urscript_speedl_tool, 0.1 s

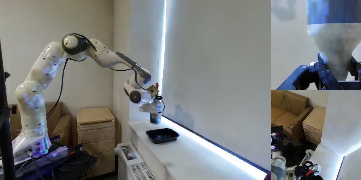R 165 192 1008, 48 17 86, -88 2 48, 44. Camera 522, 0 13 99, 100 -2 0

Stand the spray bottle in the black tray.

speedl(in_tool([0.018, -0.136, -0.059, 0.22, 0.01, 0.04]), a=5)
rq_move(242)
